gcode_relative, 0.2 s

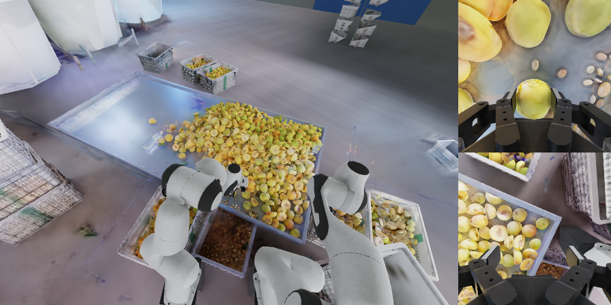R 268 -424 717, 0 1 -100, -100 -2 0, 85. L 471 -4 424, 9 -1 -100, -99 7 -9, 43. Camera -123 6 1545, 64 3 -76, 7 -100 2

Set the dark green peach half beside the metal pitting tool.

T2 G91 G1 X0.3 Y-0.2 Z-6.1 A0.0 B0.0 C0.0 S43.7
